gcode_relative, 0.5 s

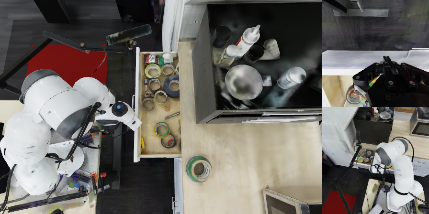R 309 216 -72, 4 0 -100, 1 100 0, 0. Camera 481 37 1091, 0 22 -97, 100 -1 0

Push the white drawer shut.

G91 G1 X72.2 Y-0.6 Z-0.6 A0.1 B-8.7 C0.1 S0.0
